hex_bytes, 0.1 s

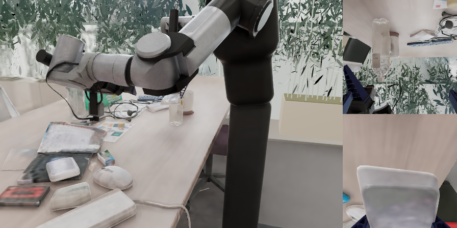R 4 268 1010, -6 93 -37, 99 0 -15, 60. L -172 235 944, 34 53 78, -92 1 40, 103. Camera 450, 0 31 95, 100 0 0

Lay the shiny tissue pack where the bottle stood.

7EC7E98B78117FF830D0C800800800800800800010
